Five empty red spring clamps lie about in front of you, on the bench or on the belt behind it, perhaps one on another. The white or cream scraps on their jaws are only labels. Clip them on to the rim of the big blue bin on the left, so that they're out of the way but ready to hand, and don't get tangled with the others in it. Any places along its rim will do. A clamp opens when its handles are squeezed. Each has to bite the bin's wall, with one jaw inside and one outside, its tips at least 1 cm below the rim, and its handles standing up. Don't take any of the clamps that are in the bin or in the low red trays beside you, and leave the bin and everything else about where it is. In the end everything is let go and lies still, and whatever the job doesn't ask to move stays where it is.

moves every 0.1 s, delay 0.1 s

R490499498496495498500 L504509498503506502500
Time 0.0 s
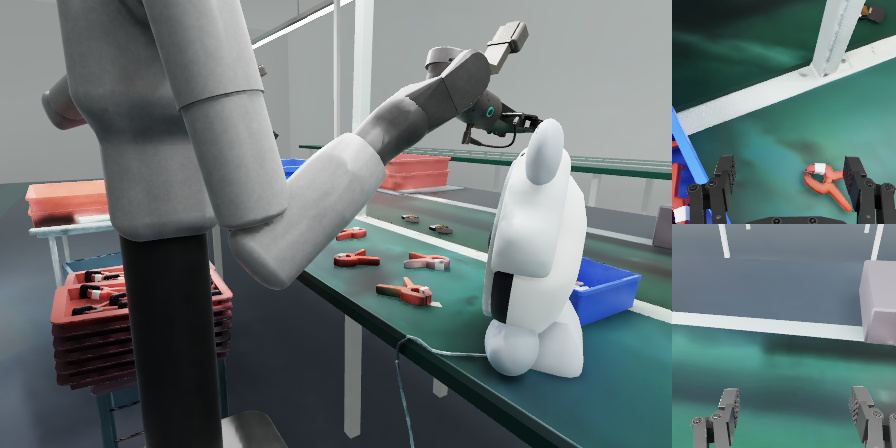C514 R585507438573525564565501424073e482533356 L456510547580560511513500401073e345490491

R480497496492490497500 L507517496505513503500
R469495493486483495500 L509529492508521507500
R461494492483478493500 L510534490511526510500
R456494489479474491500 L510536485514532513500
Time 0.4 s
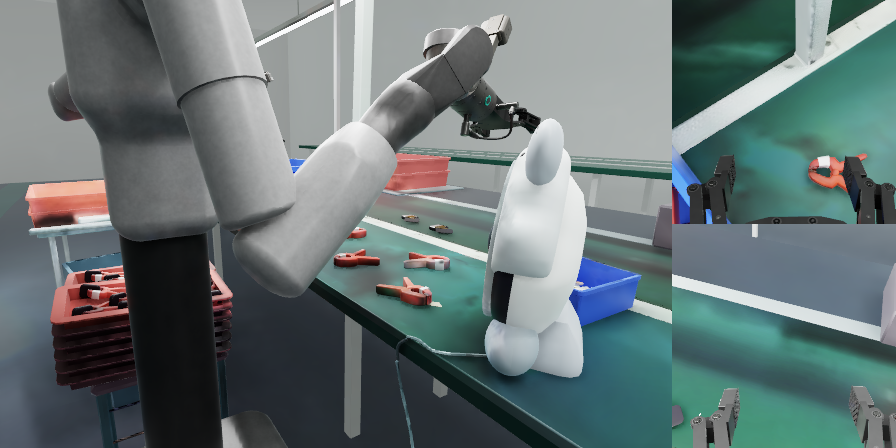C514 R573505436559533574580485442073e488527342 L461519544576565497484513402073e348484498

R453496489476471491500 L509535483516535515500
R454496488475470490500 L507532480518536516500
R455495489475470490500 L505529478518535516500
R457498489474470490500 L503526477519535517500
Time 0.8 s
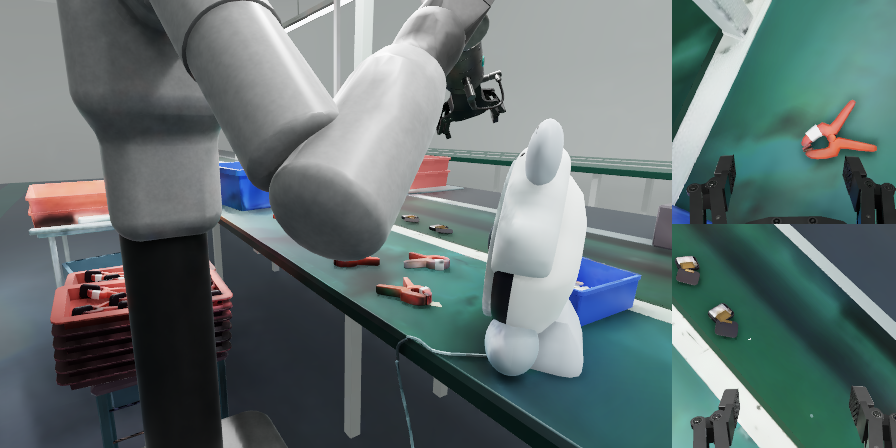C514 R553504431530554579592462491073e501508321 L464531536554582482435527429073e357473511

R460499489475469490500 L501524477520534517500
R466502489475470490500 L500523474520534518500
R470504490475472490500e530455509 L499523473521534518500
R475505493478475491500e527465515 L499522477520532517500
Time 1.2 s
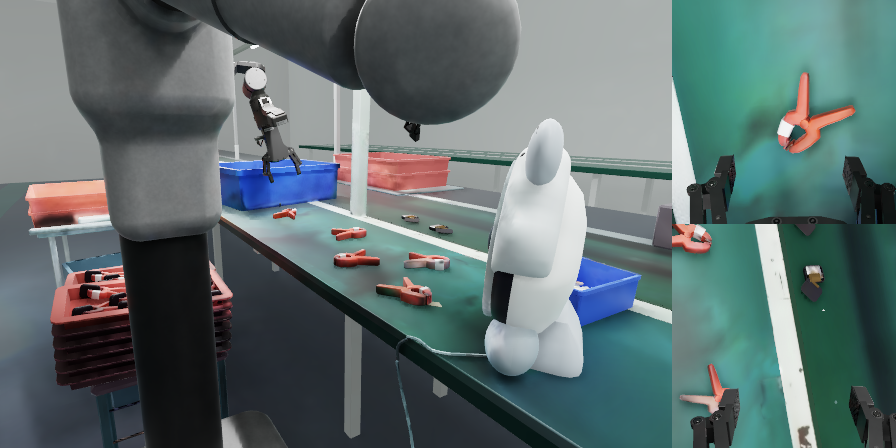C514 R537505427507578563579457545073e514487316 L464540528524597492405522476073e370464521

R480506493481478492500 L498523479518528515500
R484507496483481493500 L498522486514522513500
R487508495484483494500 L497522489511518511500
R490512494482483493500 L498517495508512507500
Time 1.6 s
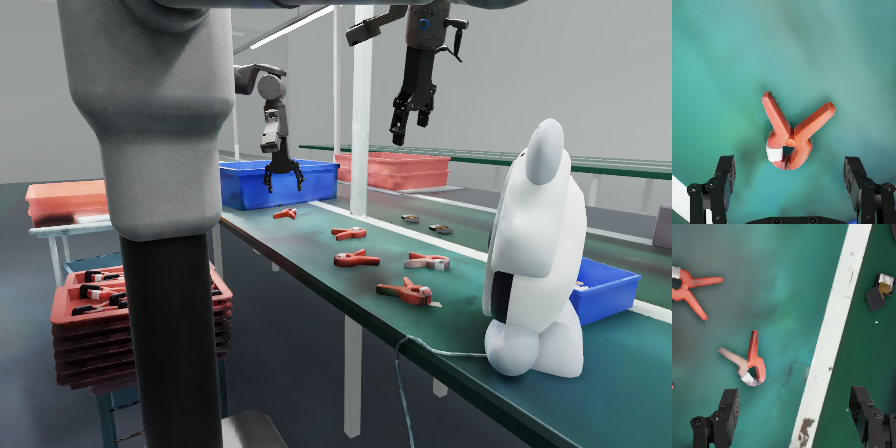C514 R529508425499591542557466575073e522470323 L464548524506599510401505511073e383458526

R491516494481481492500 L498514496505508505500
R497530494477479491500 L498508499503504503500
R504541494474479489500 L498504499
R515552496477486490500 L499501499e503493500
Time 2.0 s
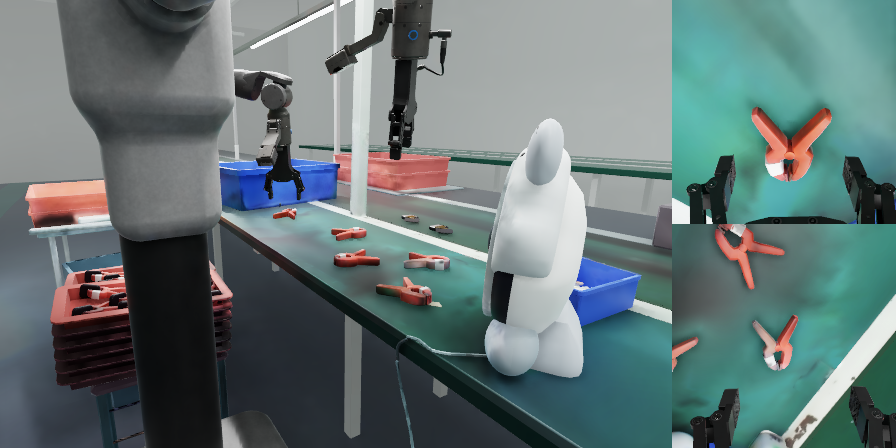C514 R527520423503599513528487595073e528453335 L463552523503599514402500518073e388457527

R524556499483493491500 Le503492500
R526555500489499494500e507497537
R523550501494503496500e504496531
R522539498497505496500
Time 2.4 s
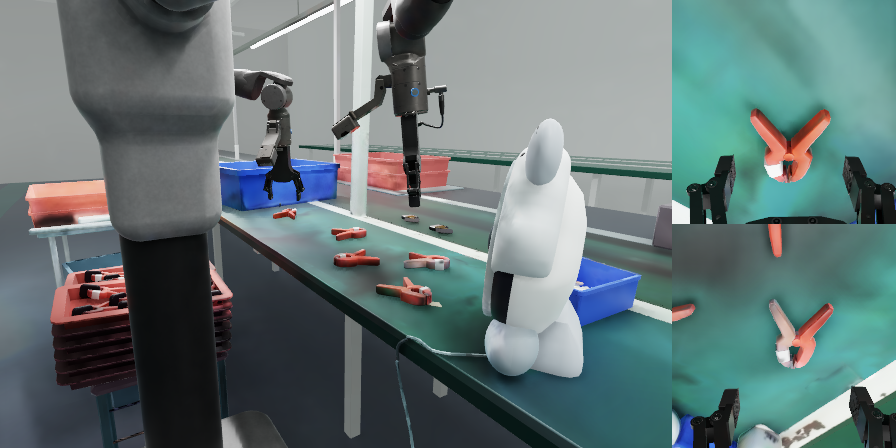C514 R536541424513599497523500597073e532450351 L463552523503599514402500519073e389455527

R516534498498506497500
R508525499499505498500
R504517499500504499500e500497510
R502508499e499492506
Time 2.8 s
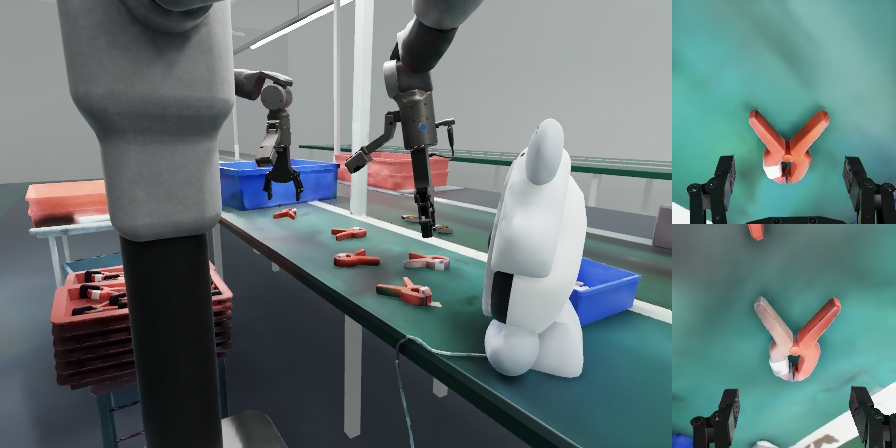C514 R540551424515599495530500595073e532452356 L463552523502599514402500519073e389455527

R504502498 Le502494499
R502500500 Le501494499
hold
hold
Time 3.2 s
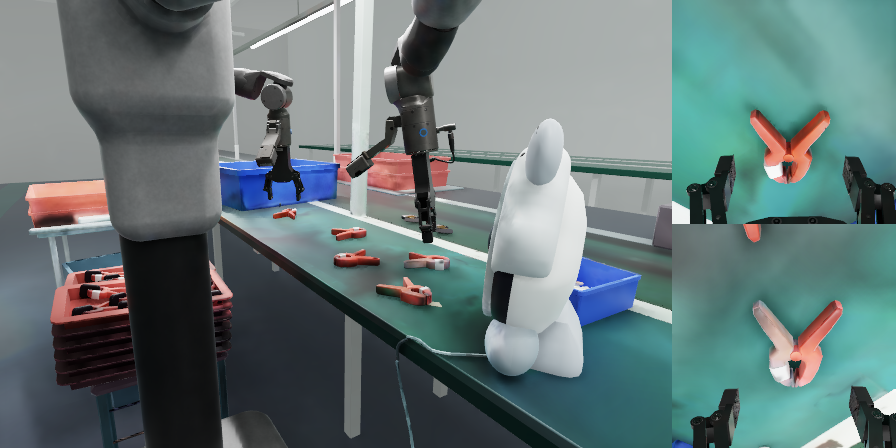C514 R541552424516599495531500595073e532450357 L463552523502599514402500519073e389454527

hold
hold
hold
hold
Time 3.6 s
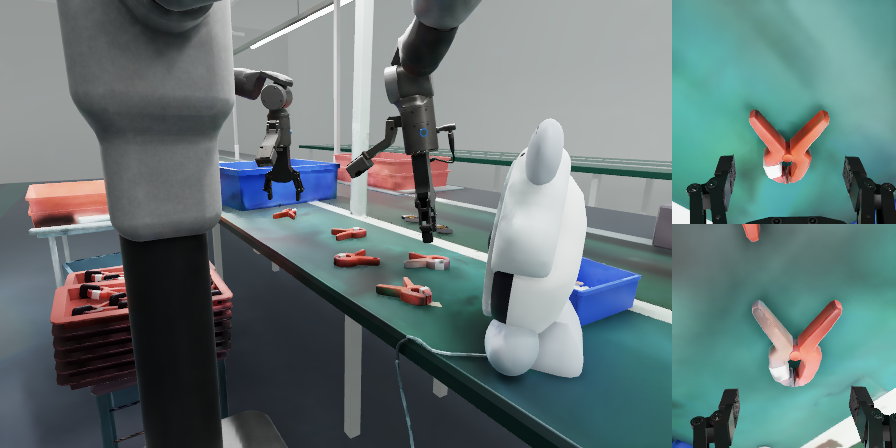C514 R541552424516599495531500595073e532450357 L463552523502599514402499519073e389454527

hold
hold
R501510500 L500510500
R503521500500501500500 L499521500
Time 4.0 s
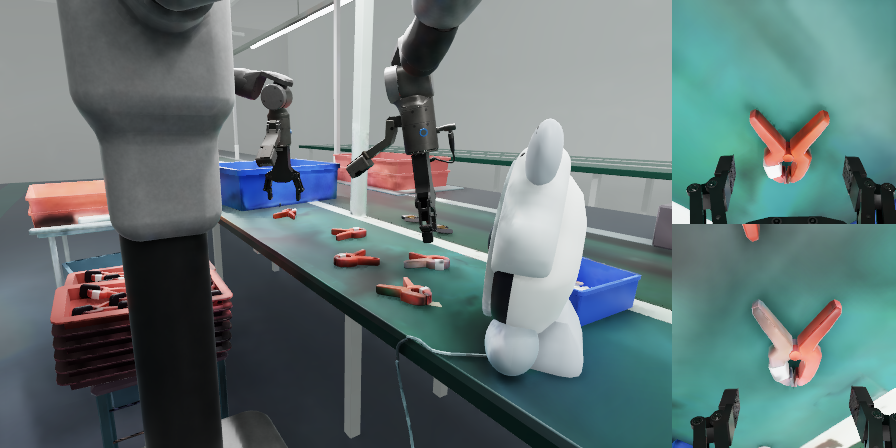C514 R541553424516599495531500595073e532451358 L464552523503599514402501519073e390454527

R502527498 L496528500
R502527499 L495528501
R501521499 L496522501
R501515498 L496516501
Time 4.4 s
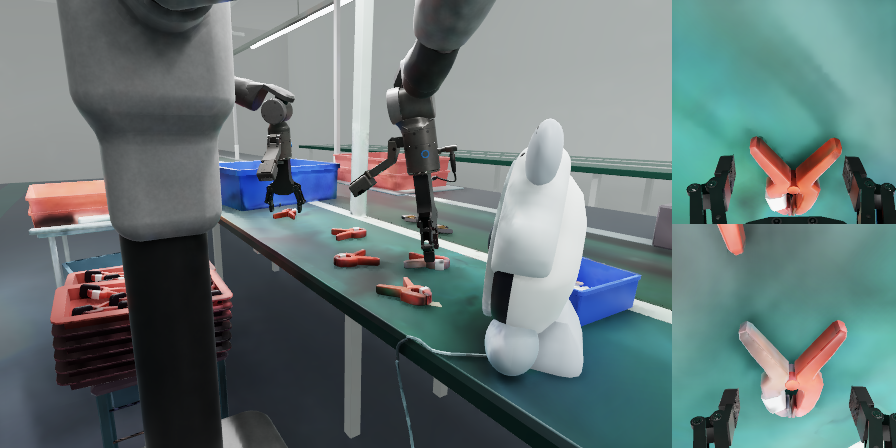C514 R542562424516599495532500595073e533455360 L463562523503599514402500519073e393455528

R500507499500501500460e500499504 L498508501500500501460
R500503499500500500460e500497503 L498504501500500501460
R501500499500500499460 L498502500499500500460
R500500500500500500460 L498502500499500500460
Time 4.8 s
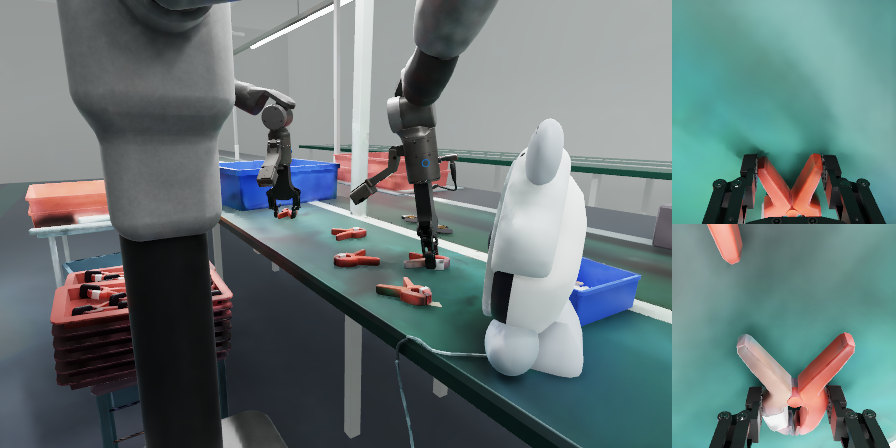C514 R542564424516599495533500595042e533456361 L463564523503599514402500519033e395455528

R499500500500499500460 L498502501500499500468
R499500500500499500460 L498501500500500500476
L499501500500500500476
L499500500500500500476
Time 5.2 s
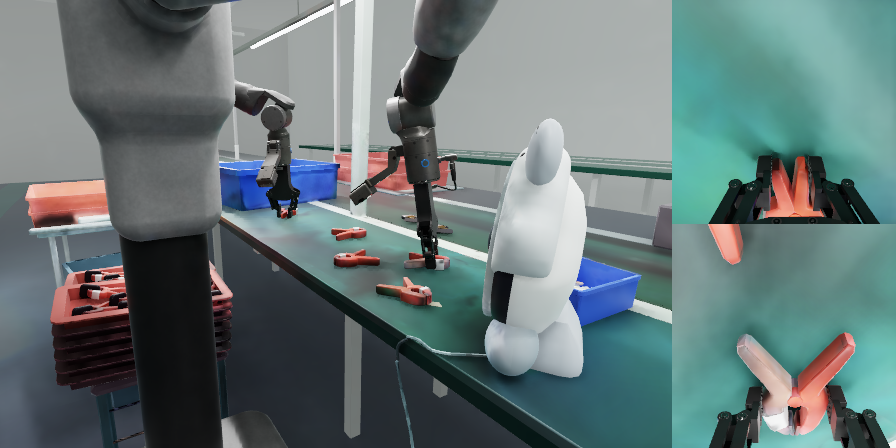C514 R542564424516599495532500595042e533455361 L463564523503599514402500519025e394456528

R500491500 L499491500
R500481500 L499481499
R500473501 L503472500
R500471501 L505469501
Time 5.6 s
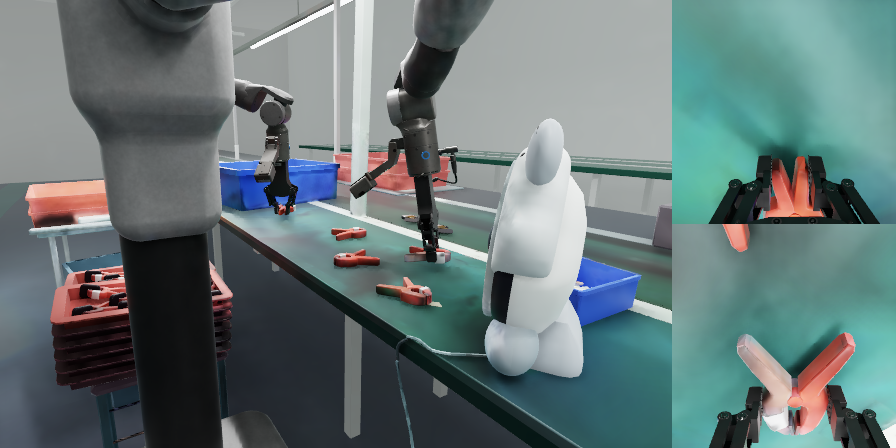C514 R542558423516598494532500595042e533453359 L461559523501599514402499519025e392455527

R500482501 L505480501
R500494502 L505491501
L503497500
L503497500
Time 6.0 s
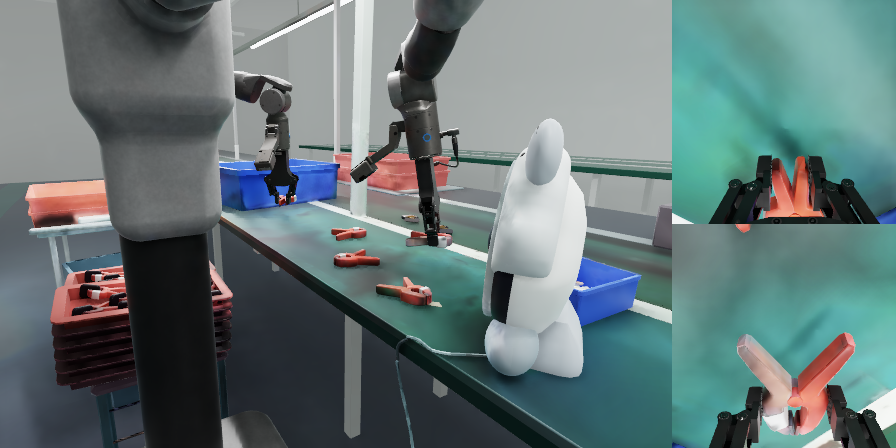C514 R543554424517598495532500595042e532450358 L462554523502599514402500519025e389454527

L503497500
L503497501
L502498500
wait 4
L506493507497495496490
L511486514495491492490
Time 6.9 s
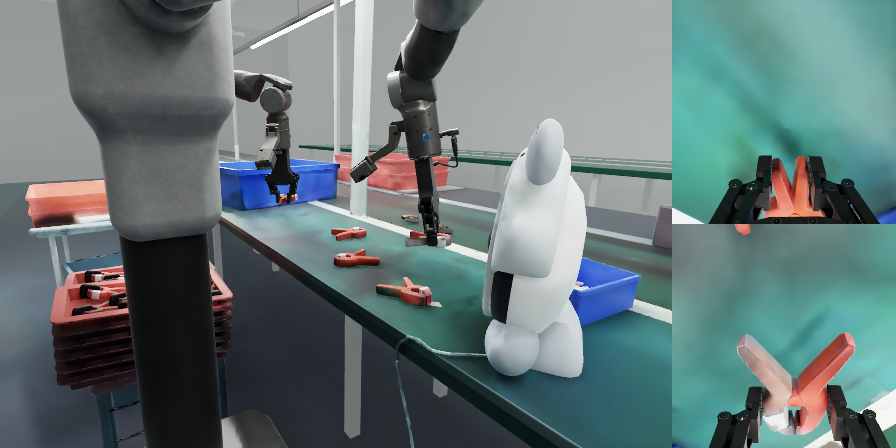C514 R542554424516598495532500595042e532450358 L463553523504599512401502517025e387455526

L518477527492484485490
L523472531489479481490
L526467539487474477490
L527464541486472475490
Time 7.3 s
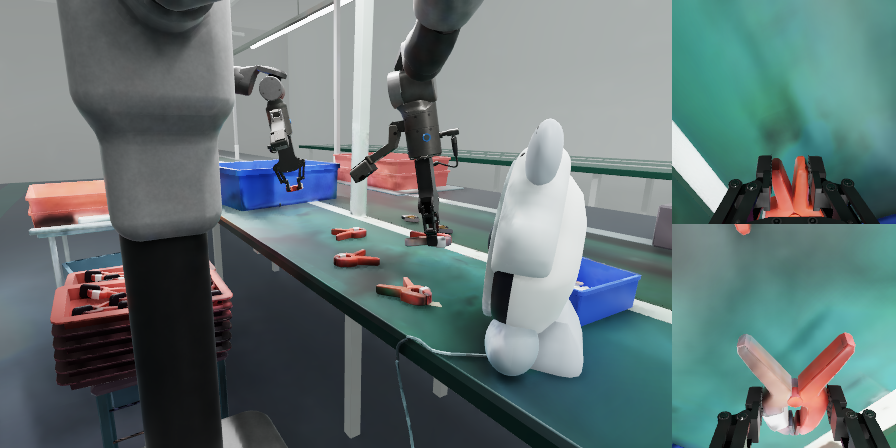C514 R542554424516598495532500595042e532450358 L473542533527596501405527488025e377459524

L524463544485471474490
L523463544485470474490
L520464545485470474490
L518465544485470474490
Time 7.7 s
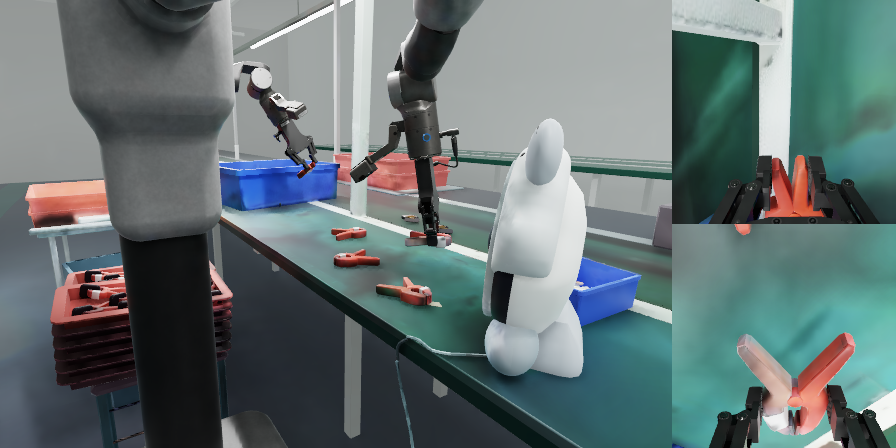C514 R542554424516598495532500595042e532450358 L484527549562579499435551444025e369464520

L515466545485470473490
L513467544486470474490
L509470545486470474490
L507471544486471474490
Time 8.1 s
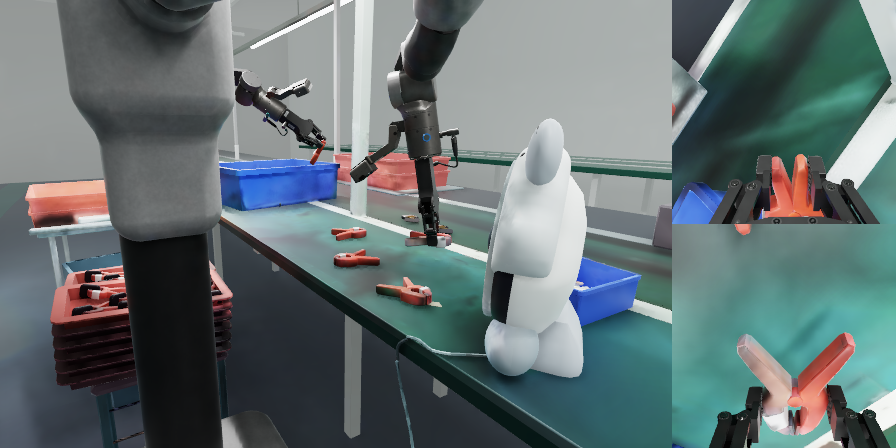C514 R542554424516598495532500595042e532450358 L491511567585550518488551415025e364468518

L502475546486471474490
L499477546487471474490
L493488544489473477490
L491497539491476479490
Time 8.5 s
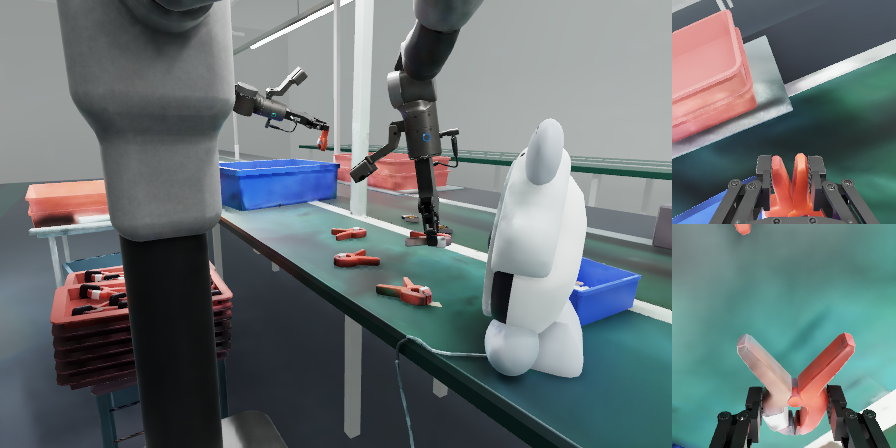C514 R542554424516598495532500595042e532450358 L491500586585522548541528413025e365467518

L489514528493482485490
L490527517496488492490
L493527508498493497490
L496523503499496500490
